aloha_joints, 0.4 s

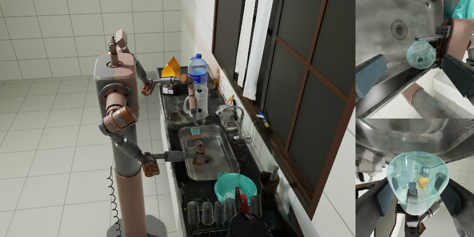R joints 120 -103 -92 -45 65 71 75, 466 81 179, 9 94 -32, -99 6 -11, 51. L joints -112 -74 125 -100 -58 80 -34, 472 152 233, 1 -67 -74, -14 -74 66, 78. Camera 111 -1550 1445, 12 82 -56, 99 -14 0
[-1.956, -1.294, 2.186, -1.751, -1.015, 1.402, -0.587, 1.00, 2.094, -1.789, -1.606, -0.789, 1.127, 1.235, 1.306, 0.66]

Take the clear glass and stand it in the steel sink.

[-1.956, -1.294, 2.186, -1.751, -1.015, 1.402, -0.587, 0.99, 2.104, -1.781, -1.650, -0.732, 1.201, 1.183, 1.267, 0.59]
